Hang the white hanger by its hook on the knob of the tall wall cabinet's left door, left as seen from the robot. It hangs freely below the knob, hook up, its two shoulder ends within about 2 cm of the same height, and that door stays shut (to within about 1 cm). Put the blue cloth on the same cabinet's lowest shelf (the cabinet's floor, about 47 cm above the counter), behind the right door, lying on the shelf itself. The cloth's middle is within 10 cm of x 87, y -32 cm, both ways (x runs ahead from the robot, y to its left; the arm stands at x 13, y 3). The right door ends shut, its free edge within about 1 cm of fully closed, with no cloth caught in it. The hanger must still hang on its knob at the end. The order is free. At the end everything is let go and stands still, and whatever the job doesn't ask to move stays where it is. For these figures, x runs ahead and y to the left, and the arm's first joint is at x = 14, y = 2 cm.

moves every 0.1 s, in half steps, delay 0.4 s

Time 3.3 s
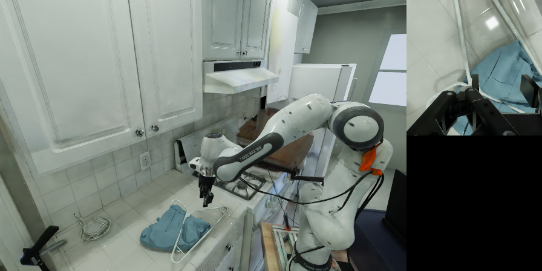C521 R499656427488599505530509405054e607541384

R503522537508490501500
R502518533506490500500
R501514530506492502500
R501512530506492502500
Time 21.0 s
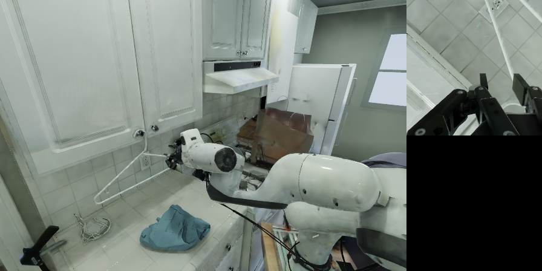C521 R462588429439531573458565437036e593563322

R478430502443508527506
R474422507443508527506
R468418511442506529507
R466416511442506529500
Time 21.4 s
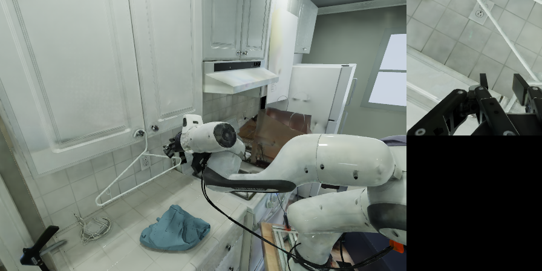C521 R462578428440542568445540427036e600555331

R470444501456502520500
R476474491470500512500
R482498480483498506500
R488508474488498504500
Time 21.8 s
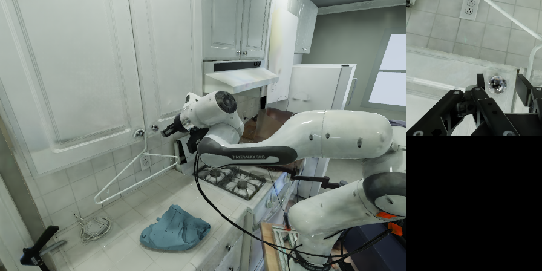C521 R460566432437548561438517423043e602550340

R495508473490500505500
R497506475490500503500
R501504481492500503500
R504502491
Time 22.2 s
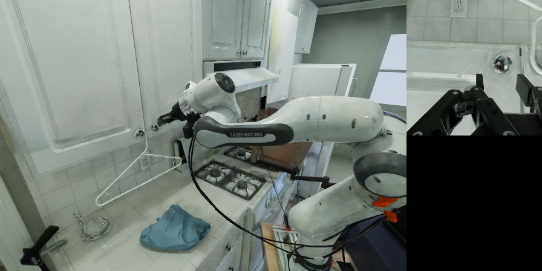C521 R457560435435552555437504422044e602547347

R505500498
R506502502
R504504501
R504504501
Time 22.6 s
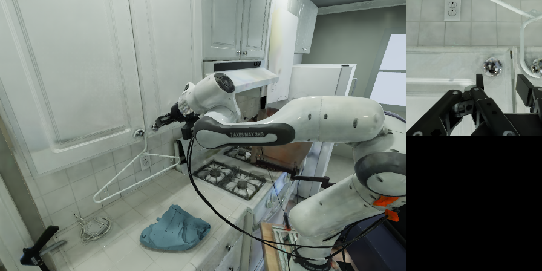C521 R456560432434553553438500422044e602546348

R503504499
R503504499
R503504499
hold
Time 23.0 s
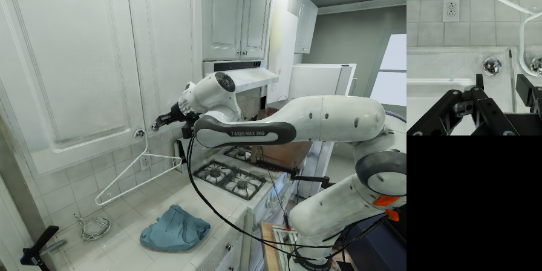C521 R456560432433553552438499422044e603546348

hold
hold
hold
hold
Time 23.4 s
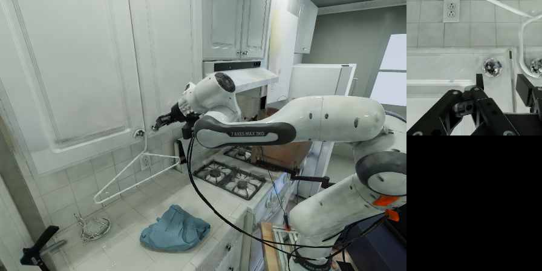C521 R457561432434553552438499422044e603546348

hold
hold
hold
hold
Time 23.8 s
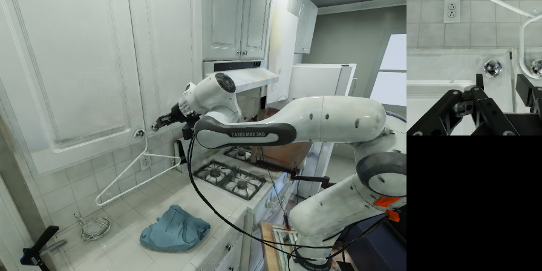C521 R457561432434553553437499422044e603547347

hold
hold
hold
hold
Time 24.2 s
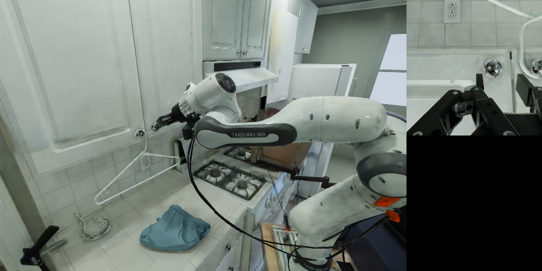C521 R457561432434553553437499422044e603547347

hold
hold
hold
hold
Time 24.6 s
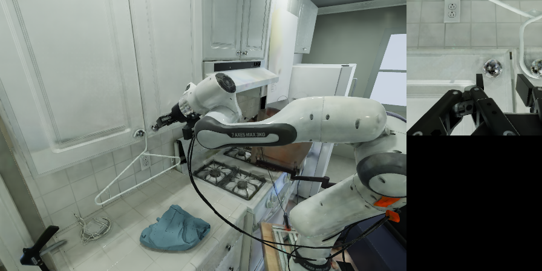C521 R457561432434553553437499422044e603547347

hold
hold
hold
hold
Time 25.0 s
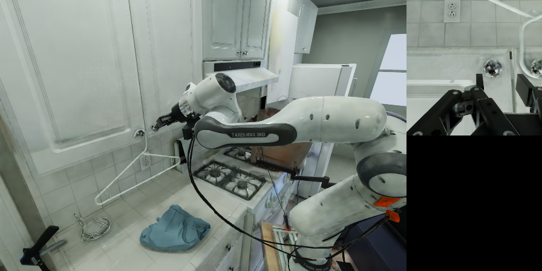C521 R457561432434553553437499422044e603547347

hold
hold
hold
hold
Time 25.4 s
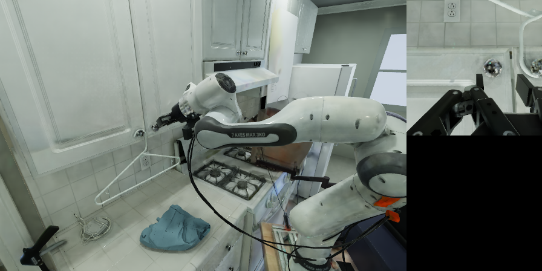C521 R457561432434553553437499422044e603547347

hold
hold
hold
hold
R493506508
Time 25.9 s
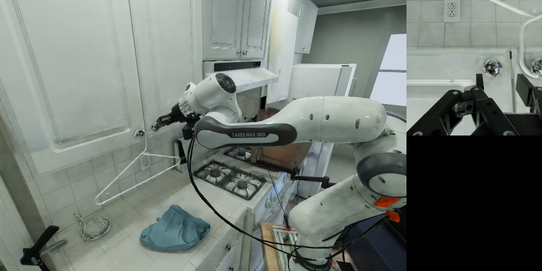C521 R457561432434553553437499422044e603547347

R487514512
R474524522
R468532528
R470530529
R472524530
R474514524
R477508521
